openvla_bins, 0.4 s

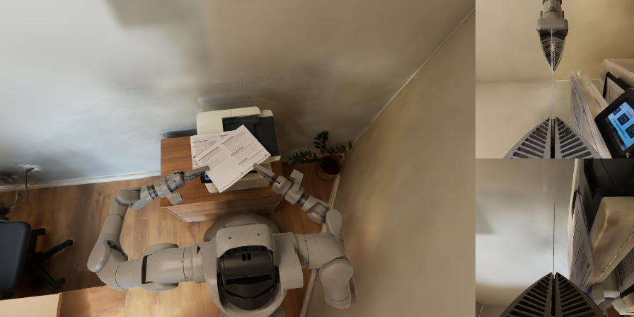R 83 37 1153, -79 -56 25, 3 38 92, 1. L -144 48 1153, 91 -39 15, 1 38 92, 1. Camera 1465, -2 -38 -93

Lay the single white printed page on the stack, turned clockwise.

128 129 128 128 128 128 0 127 130 127 128 129 127 88
